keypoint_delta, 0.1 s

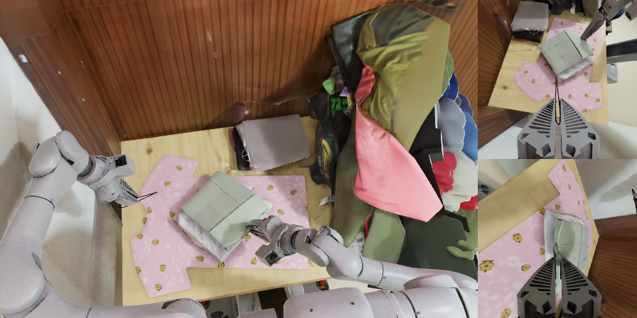R 32 1223 493, -51 73 45, -55 -68 48, 12. L -316 1093 530, 29 95 9, 30 0 -95, 10. Camera 1303, 0 85 52, 100 1 0

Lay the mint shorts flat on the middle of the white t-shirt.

R502509493495495502507512491 L500500500498500504501500496
